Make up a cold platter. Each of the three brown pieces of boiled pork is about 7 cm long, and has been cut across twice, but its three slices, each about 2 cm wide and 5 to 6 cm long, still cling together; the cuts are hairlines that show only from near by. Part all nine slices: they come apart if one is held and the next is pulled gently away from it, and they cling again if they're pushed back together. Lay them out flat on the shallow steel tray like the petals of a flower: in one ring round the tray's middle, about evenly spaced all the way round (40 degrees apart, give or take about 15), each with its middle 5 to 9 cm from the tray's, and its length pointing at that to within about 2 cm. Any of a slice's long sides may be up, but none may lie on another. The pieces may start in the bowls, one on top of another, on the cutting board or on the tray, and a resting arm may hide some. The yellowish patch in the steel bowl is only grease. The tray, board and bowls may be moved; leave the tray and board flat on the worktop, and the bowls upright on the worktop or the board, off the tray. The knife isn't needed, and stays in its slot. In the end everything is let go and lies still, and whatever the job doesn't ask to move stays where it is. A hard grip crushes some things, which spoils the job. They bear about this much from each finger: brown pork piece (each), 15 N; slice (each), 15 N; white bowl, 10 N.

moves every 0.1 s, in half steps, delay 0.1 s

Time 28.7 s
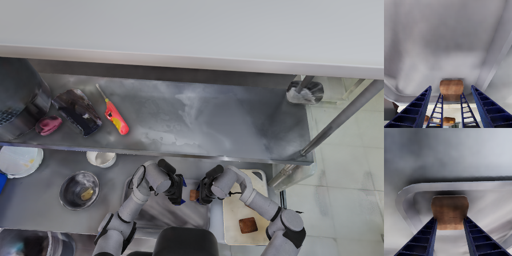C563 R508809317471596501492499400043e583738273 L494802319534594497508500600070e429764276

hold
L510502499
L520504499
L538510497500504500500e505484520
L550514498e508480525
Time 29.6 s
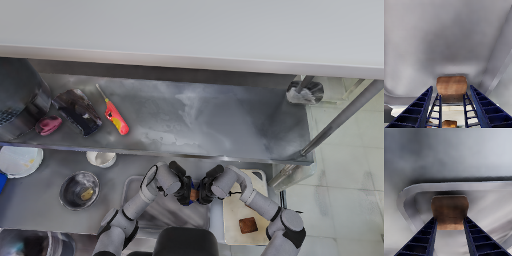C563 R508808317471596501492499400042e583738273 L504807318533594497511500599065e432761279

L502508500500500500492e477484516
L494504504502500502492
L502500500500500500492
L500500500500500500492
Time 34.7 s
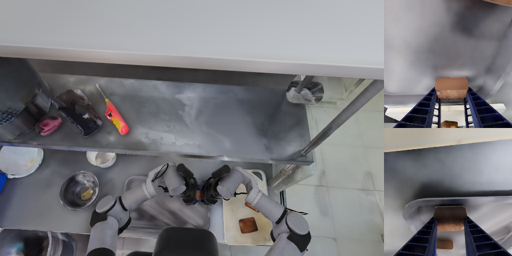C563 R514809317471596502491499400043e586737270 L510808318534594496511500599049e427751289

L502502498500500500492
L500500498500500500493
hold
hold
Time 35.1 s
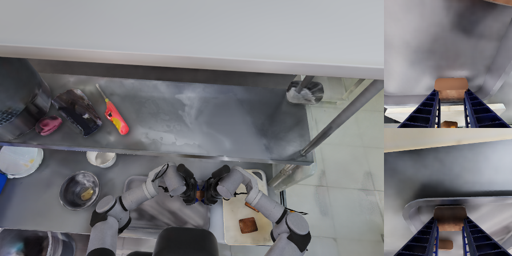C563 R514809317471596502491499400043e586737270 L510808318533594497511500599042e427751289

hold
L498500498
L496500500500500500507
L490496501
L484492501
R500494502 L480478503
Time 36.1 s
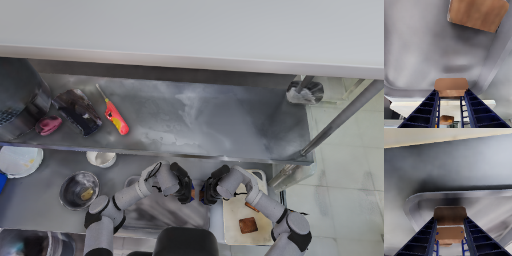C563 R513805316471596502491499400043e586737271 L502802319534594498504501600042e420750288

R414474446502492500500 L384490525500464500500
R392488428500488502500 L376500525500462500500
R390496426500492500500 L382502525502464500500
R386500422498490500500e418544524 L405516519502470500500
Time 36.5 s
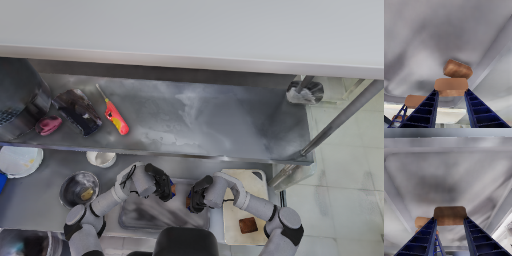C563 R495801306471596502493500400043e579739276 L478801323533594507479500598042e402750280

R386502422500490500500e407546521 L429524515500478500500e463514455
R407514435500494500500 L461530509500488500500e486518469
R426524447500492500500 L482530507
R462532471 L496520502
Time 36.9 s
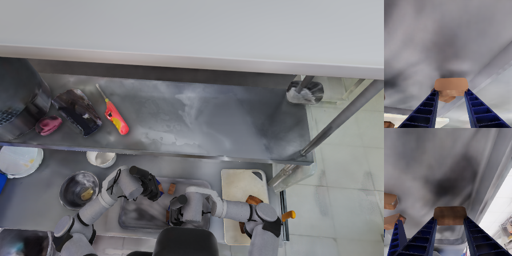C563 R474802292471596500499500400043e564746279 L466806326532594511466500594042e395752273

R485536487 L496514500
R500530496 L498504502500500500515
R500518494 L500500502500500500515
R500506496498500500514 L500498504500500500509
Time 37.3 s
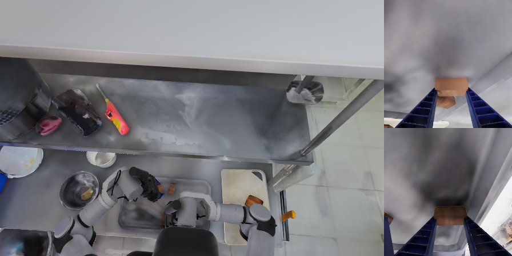C563 R471808290471596500500500400043e560749278 L466808326532594511466500594051e394753271

R500502496498500500514
R500500498500500500509
hold
hold
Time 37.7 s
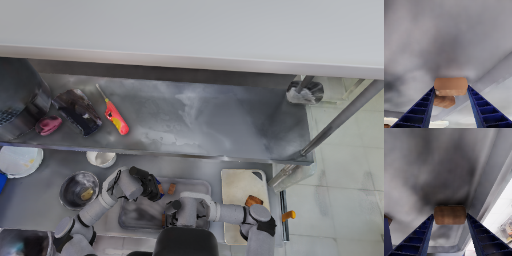C563 R471808290471596500500500400056e560749278 L466808326532594511466501594056e395752272

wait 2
R500494498 L500494500
R500488498 L500488500
R510474499 L504472500
R520462503500498498500 L506460500502502500500
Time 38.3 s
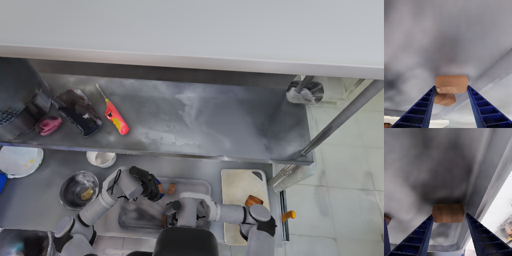C563 R471807289471596499500499400057e561748278 L466806325532594510466501594056e395752273

R554466500500496498526 L531460490504514498500
R582472498502496498526 L555466478502524496500
R610484494502494496514 L585482460502538494524
R618488491502492496500e594488449 L601494454502546494524
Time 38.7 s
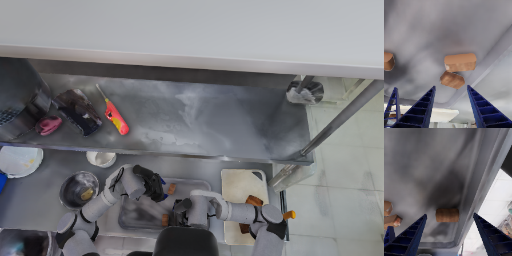C563 R484801288473596498502499400081e571744276 L474799322535593507479500598061e398751276

R622492491502494496500e594486437 L591506455500540494513
R624494489500496496500 L576512466500532494500
R624494491500496494500 L547516479500520496500
R622494491502494494500 L525512488500510498500
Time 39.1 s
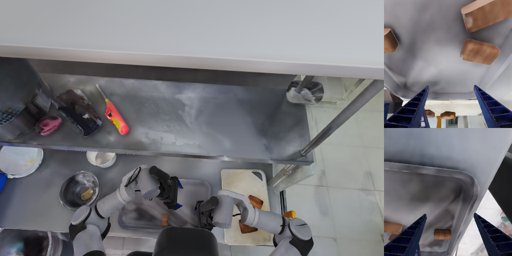C563 R510800286476597497507499400082e591739264 L492800314540592498505500600079e407753281

R622494491502494496500 L508508497
R624496491502496496500e564444411
R624498493502496496500e552442412
R624500491500496496500
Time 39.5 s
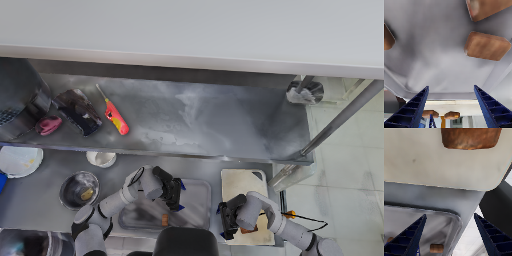C563 R535799283480598497513500401082e605726248 L494802313540591496508501600079e409753281

R622502493500498494500
R616502493502498494500
R584500496
R558502498500500496500
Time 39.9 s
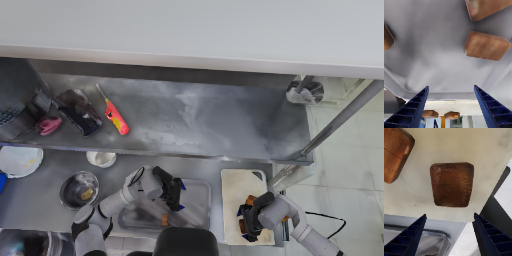C563 R558799281482598497517500401082e611712234 L494802313540591496508500600079e409753281

R526500500e501494490
R510500503
hold
hold
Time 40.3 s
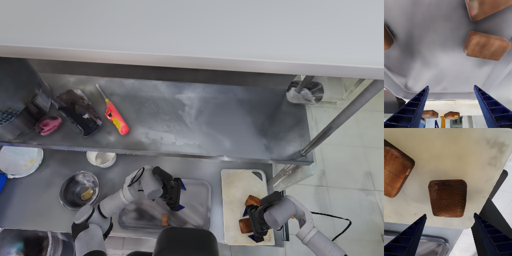C563 R563799281483599496517499401082e612709232 L494802313540591496508500600079e409753281

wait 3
R504506502500500500495
R510512503500500500495
R512524503500502500492
R512532503500502500492
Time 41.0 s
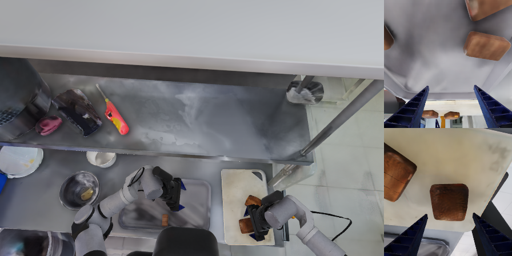C563 R564801282484599497517500401076e612710232 L494802313540591496508500600079e409753281

R508526499498500500492
R504518500500500500492
R500510500500500500492
R498504500500500502492
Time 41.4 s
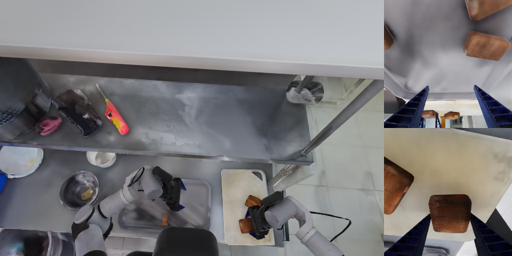C563 R566805282484599497517500401065e612713232 L494802313540591496508500600079e409753281

R500500500500500500492
R500500500500502500492
R500500500500500500493
R500500500500500500495
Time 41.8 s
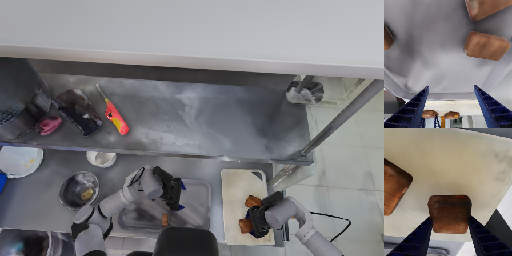C563 R566805282484599497516500401056e612714232 L494802313540591496508500600079e409753281

hold
hold
R498494500
R498488500500500500507
R475480512500502500500
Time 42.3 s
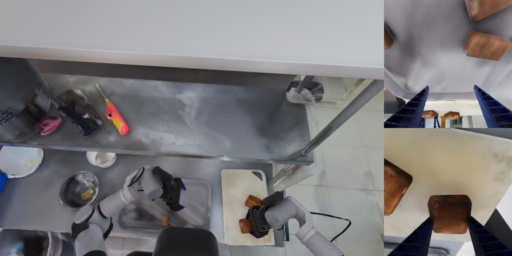C563 R566805282484599497516499401055e612714233 L494802313540591496508500600079e409753281

R454474525500506500500
R419480542502508502500
R398488552502510502500
R382490557500510502500
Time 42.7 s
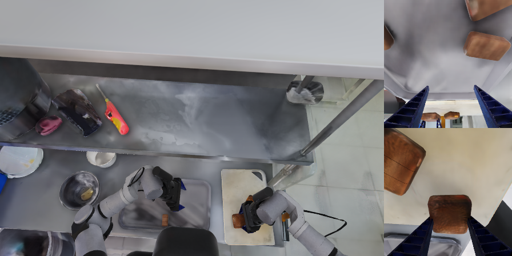C563 R554801288484599498509499400055e609721240 L494802313540591496508500600079e409753281

R384494559500510500500
R384498561502510500500
R386500559500512500500e416558590
R388502556500512500500e410546585
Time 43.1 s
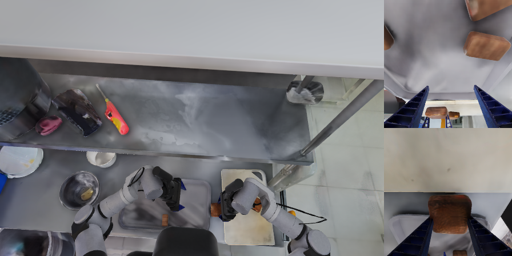C563 R530801300483599499500499400055e597735259 L494802313540591496508500600079e409753281

R390504556500512500500
R415516544500508500500
R438524533500506500500
R469532516
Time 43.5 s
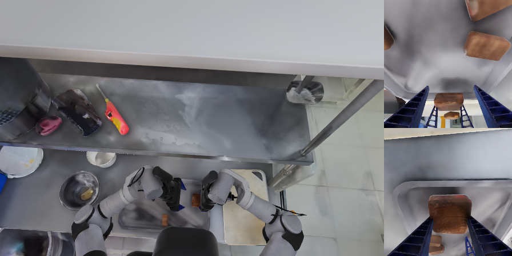C563 R511803310483599501493500400055e581742272 L494802313540591496508500600079e409753281

R486532507
R500524500
R498514496
R498506500
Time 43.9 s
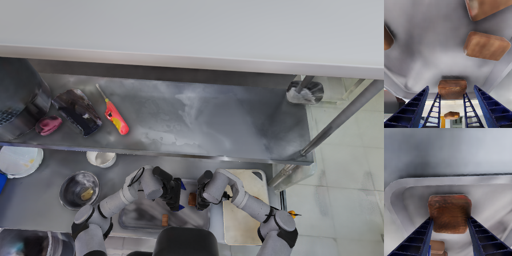C563 R508808312483599501491500400055e577744273 L494802313540591496508500600079e409753281

R498504500
hold
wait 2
L510502499
L520504501
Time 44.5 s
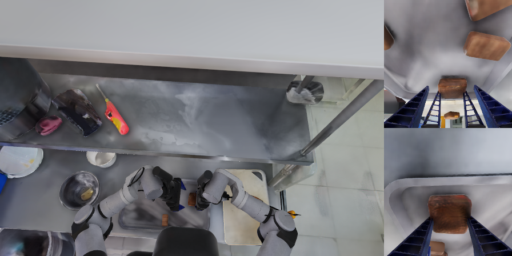C563 R508808312483599501492499400055e577744273 L494802313540592496508500600079e410753282

L536508499
L546514501
L540522499500500500495
L526526498500498500495
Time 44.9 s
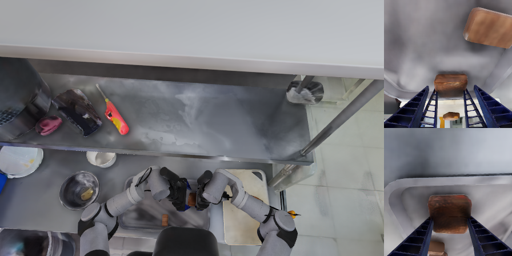C563 R508808312483599501492499400055e577744273 L501804314540591497508500600079e415754283

L512524499498498500492
L508518497498500500492
L502510498500500500492
L502504496500500500492
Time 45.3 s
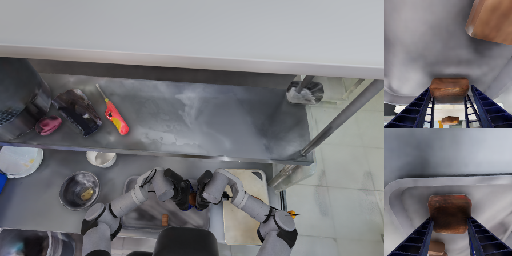C563 R508808312483599501492499400055e577744273 L504808314540591497508500600068e418756283

L500500498500500500492
L500500500500500500492
L500500500498500500492
L500500500498500500492
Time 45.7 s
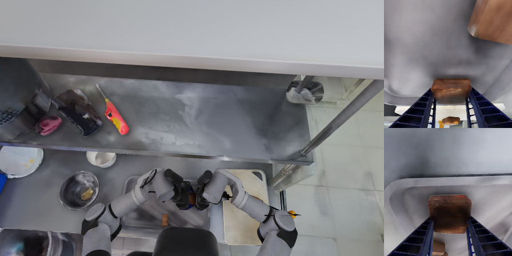C563 R508808312483599501491500400055e577744273 L504808313540591497508500600058e418756283

L500500500500500500492
L500500500500500500494
L500500500500500500495
L500500500500500500495
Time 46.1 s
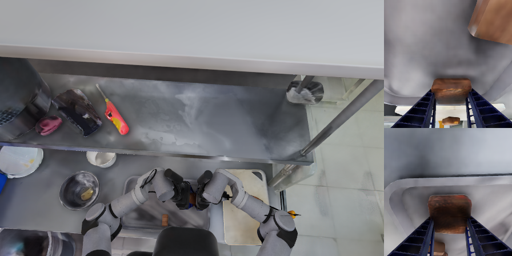C563 R508808312483599501491500400055e577744273 L504808313540592497508500600055e418756283

L496500500500500500495
L494498500500500500506
L490496503
L486492503
L486478503500502500500
L490468501500504500500
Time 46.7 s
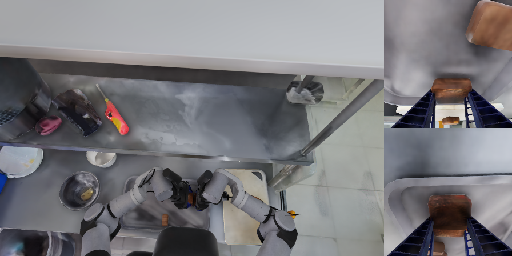C563 R508808312483599501492499400055e577744273 L502807313540592496508500600054e417755283

R502500500500500500514 L486466505502520500500
R502498500500500500514 L484470505500534500500
R514498499500500500509 L477482512500548500500
R526500498 L473492510500558500500
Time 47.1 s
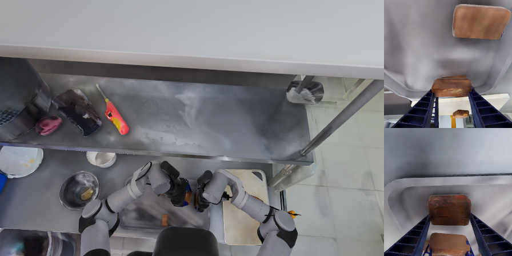C563 R508808312483599501492499400067e578744273 L500801314539591489528500596054e417751287

R528500500 L467500512500558502500
R522500500 L469502510500560502500
R512500501502502500495 L473504508498560502500
R504500500500502500495 L475506508498558502500
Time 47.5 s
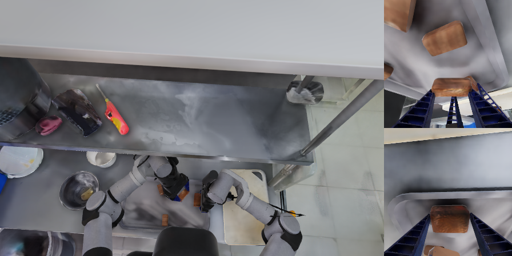C563 R513808311483599501492499400067e581744271 L493801316530592473568499573054e422743293

R500500502500500500492 L480514505498542502500e536462523
R502500502500500500492 L484524505498528502500e525470516
R500500502500500500492 L486532505500514502500
R500498502500500500492 L496532500
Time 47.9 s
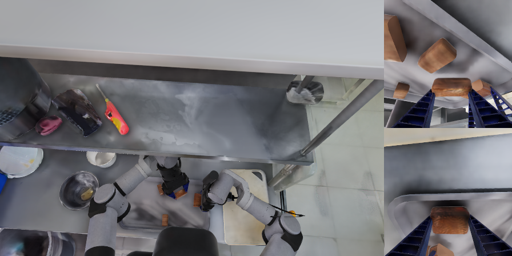C563 R513809311484599501492499400057e581744271 L490804317521592465586500551054e429737297

R500498502500500500493 L500524498
R500500502500500500495 L500516498
L500506498500502500514
L500502498500502500513e498486506
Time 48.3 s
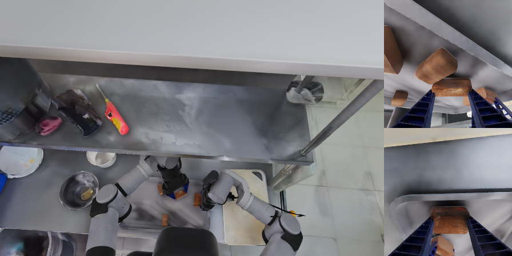C563 R513809311484599501492499400053e581743271 L490808317521591465586500551056e430738297

L500502498500500502508e496486506
R500500500500500500507 L494502504
hold
hold
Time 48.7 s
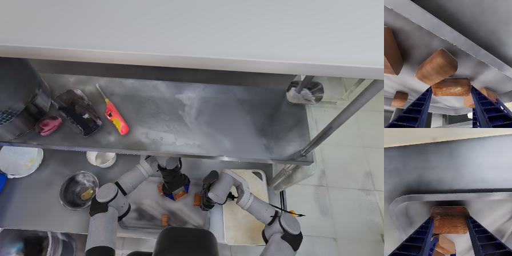C563 R513809311484599501492499400053e581743271 L490808317520592465586500550066e430737297

hold
L500492500
L500484502
L504472500500492500500
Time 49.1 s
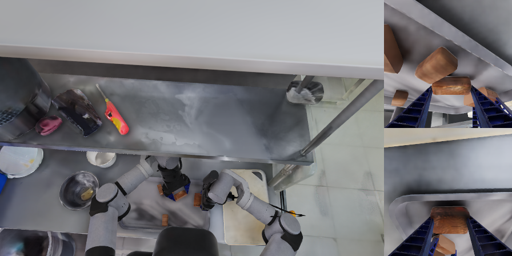C563 R513809311484599501492499400053e581743271 L490807317520592465587501550066e429736297

L510462499500486500500
L524468496500466498510
L536478493500448498510e451502494
L543490489500440498506e451512488
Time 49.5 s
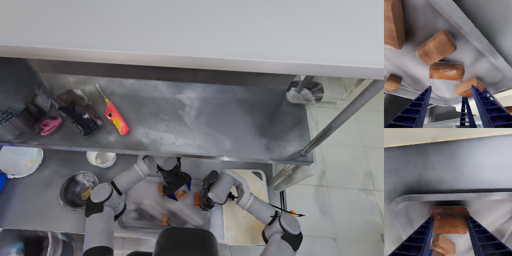C563 R513809311484599501492499400053e581743271 L493801317526592470574501567073e425736297

L545496487500436500500
L547502484500434500500
L547502486502436500500
L541510485502448498500
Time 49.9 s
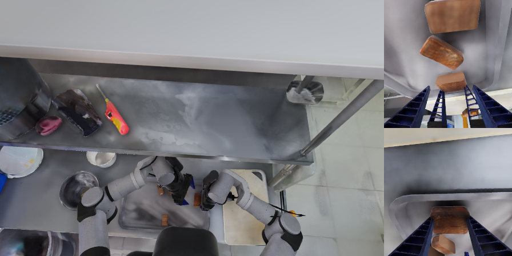C563 R513809311484599501492499400053e581743271 L503800315537592486533501594076e417739294

L533520486500460498500
L521530488498476500495
L517534489500492500495e513530485
L508530495500498500492e511524487
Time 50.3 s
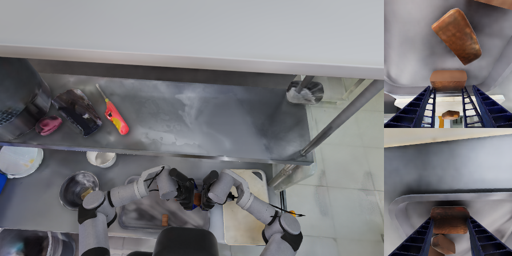C563 R513809311484599501492499400053e581743271 L509806314540592497508499600072e417744291

L506520496498500500492
L502508500500500500492
L502504500500500500492
L500502500500500500492
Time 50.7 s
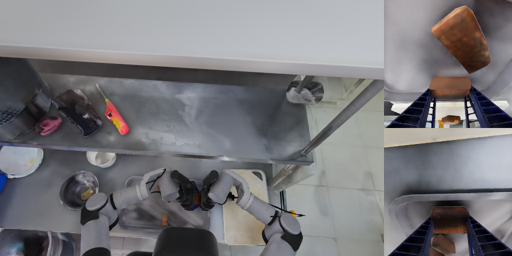C563 R514809312484599501492499400053e581743271 L510808313540592497508500600063e418747290

L500502500500500500492
L500502502500500500492
L500500502500500500494
L500500502500498500495
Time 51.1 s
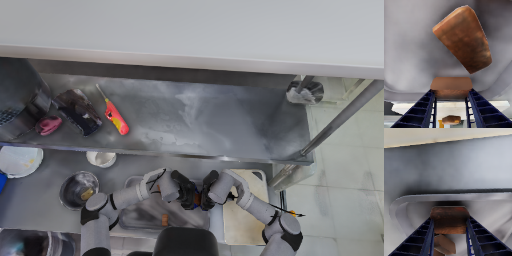C563 R514809312484599501491499400053e581743271 L510808313540592496508500600055e418747290

hold
hold
L496500502502500500506
L494500502
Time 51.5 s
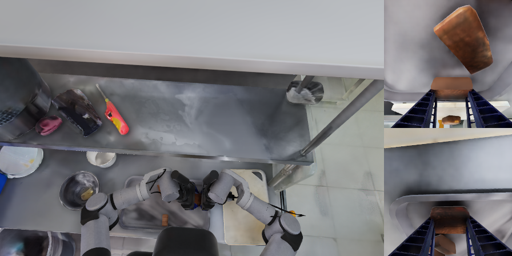C563 R514809312484599501491499400053e581743271 L510808313540592496508500600055e418747290

L488496503
L484492503
R500494500 L480478503500502500500
R502488500 L482464497498508500500
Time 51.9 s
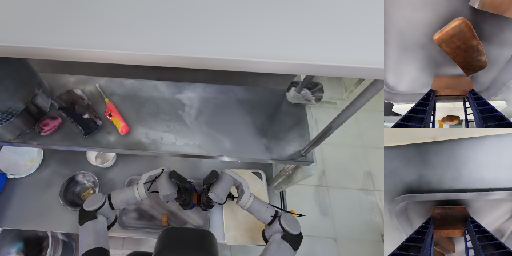C563 R513808311483599500492499400053e581743271 L507807313540592497508500600054e416746290

R494474498502496500500 L461464493500526500500
R490462497502492500500 L441468490500540500500
R465464485502474502500 L417482488500552500500
R446472472502460500500 L409490485500560500500
